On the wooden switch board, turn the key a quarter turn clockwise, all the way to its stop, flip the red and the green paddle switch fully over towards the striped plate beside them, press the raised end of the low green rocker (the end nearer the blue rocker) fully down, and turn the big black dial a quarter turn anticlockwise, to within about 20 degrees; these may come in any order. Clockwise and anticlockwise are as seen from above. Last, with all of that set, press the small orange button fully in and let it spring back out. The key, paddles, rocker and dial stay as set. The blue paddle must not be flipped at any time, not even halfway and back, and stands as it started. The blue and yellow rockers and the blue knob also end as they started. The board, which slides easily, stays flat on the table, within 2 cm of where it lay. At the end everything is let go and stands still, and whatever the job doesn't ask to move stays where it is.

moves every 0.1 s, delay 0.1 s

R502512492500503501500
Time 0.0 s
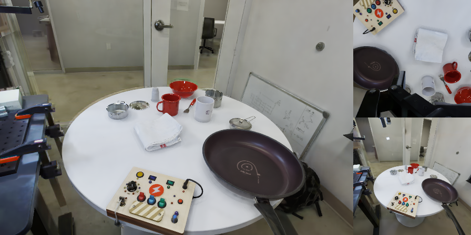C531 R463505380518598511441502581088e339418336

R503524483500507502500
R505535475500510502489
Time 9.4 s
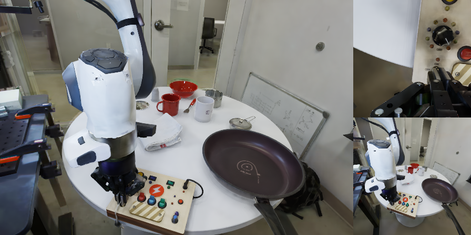C531 R474610328501600500598499479005e431448359

R501504502500505502496
R500503502500504502496
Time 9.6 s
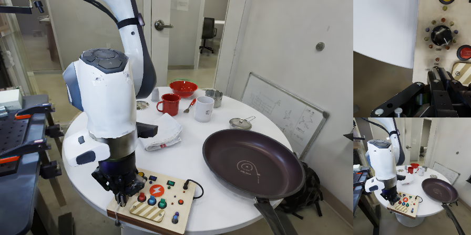C531 R475610328501600500597499476005e431448360

R500500500500500500496
hold
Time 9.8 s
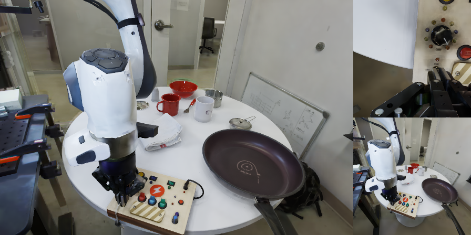C531 R475610328501600500597499476005e431448360

hold
hold
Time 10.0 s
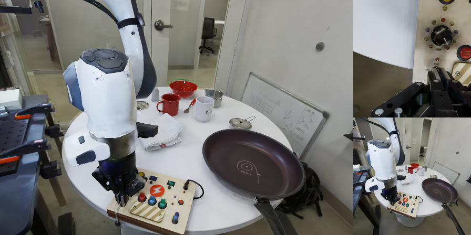C531 R475610328501600500597499476005e431448360

hold
hold
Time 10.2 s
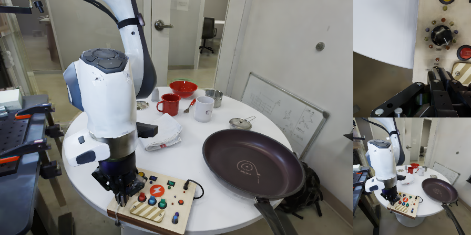C531 R475610328501600500597499476005e431448360

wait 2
R500500500500500500520
R500499500500500500520
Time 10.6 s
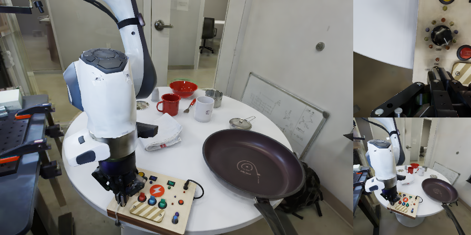C531 R475610328501600500597499476005e431448360

R501494503500503501529
R502489505500506502520
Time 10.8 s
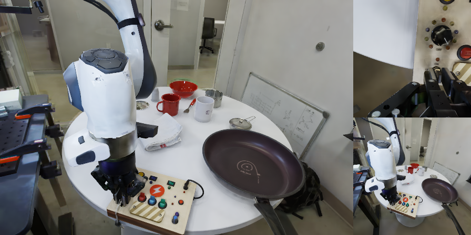C531 R475610328501600500597499476019e431448360

R504486515501506502514
R506484524501504502506
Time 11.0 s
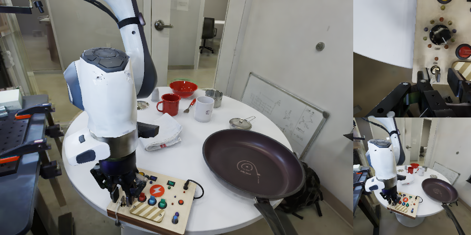C531 R475610327501600500597499474032e431448361

R504486522501503501500
R503489523
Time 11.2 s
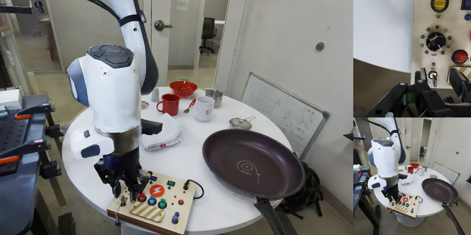C531 R477608331501600500596499472038e430448364

R502491521
R501493519
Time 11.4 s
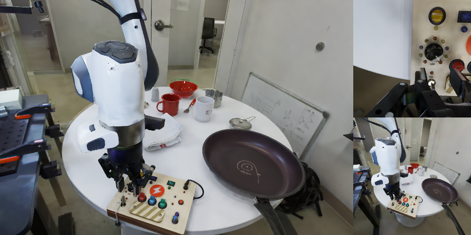C531 R478608334501600500596499472038e429447367

R501493515
R500496512
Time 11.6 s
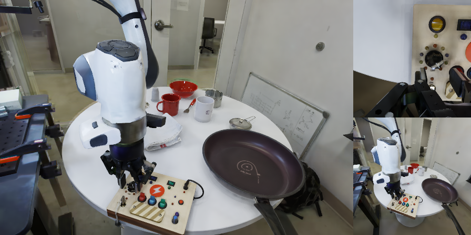C531 R478608336501600500596499472038e429447368

R500499509
R500501508
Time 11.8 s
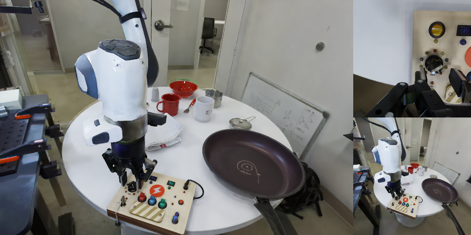C531 R478608338501600500596499471038e429447369

R500503508
R500506507
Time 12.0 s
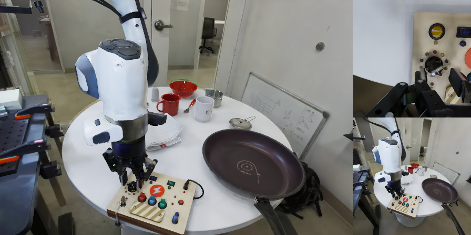C531 R478608339501600500596499472038e429447369

R499509506
R499508505
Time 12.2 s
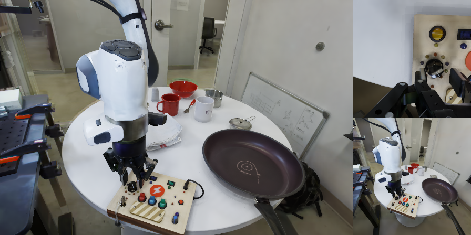C531 R478609339501600500596499472038e429448369

R500505503
R501503502
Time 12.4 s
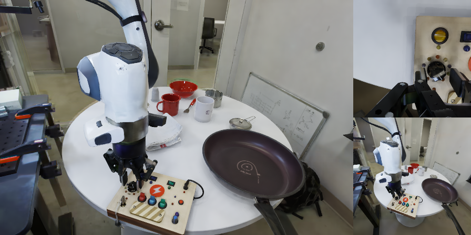C531 R478610340500600500596500472038e430449370

R502501502
R501500502
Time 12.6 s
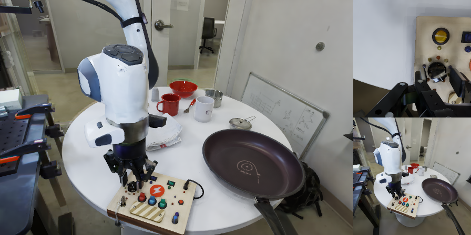C531 R478610340500600500596500472038e430449370

R501499502
hold
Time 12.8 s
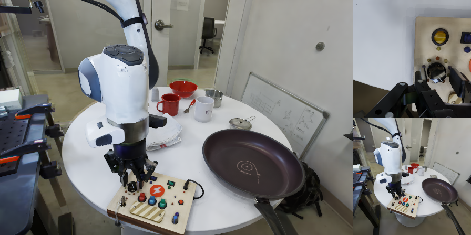C531 R478611340500600500596500472038e430449370

hold
hold
